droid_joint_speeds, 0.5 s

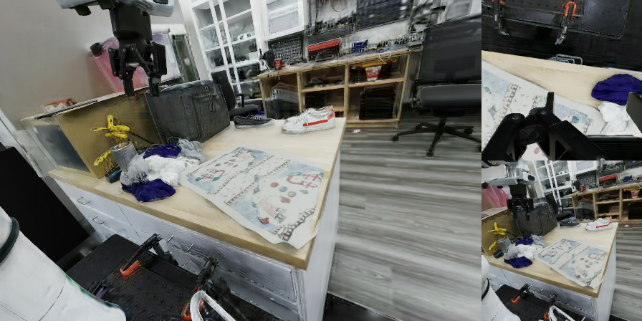R joints 6 -23 1 -132 7 95 -3, 351 78 349, -27 9 -96, -11 99 12, 75. Camera 55 -361 381, 72 51 -47, 47 -86 -21

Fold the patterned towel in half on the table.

[0.01, 0.57, 0.16, 0.12, -0.07, 0.69, 0.49, 0.40]
